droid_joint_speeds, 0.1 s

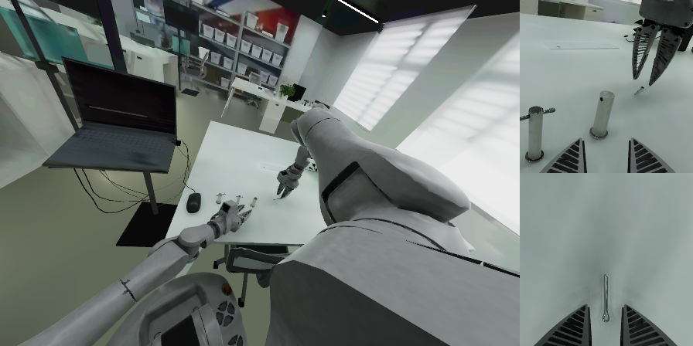R joints 44 -26 123 -64 99 58 25, 370 -634 37, 1 0 -100, 99 -15 1, 29. L joints 34 10 69 -88 -29 16 -1, 355 -368 50, 30 -88 -36, -90 -39 20, 40. Base. Head -38 45. Camera 51 -15 659, 53 -59 -61, -53 -79 31

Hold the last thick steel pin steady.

[0.00, 0.00, 0.00, 0.00, 0.00, 0.00, 0.00, 0.74, -0.19, -0.36, 0.41, 0.53, 0.31, -0.23, 0.44, 0.65, 0.000, 0.000, 0.00, 0.00, 0.00]
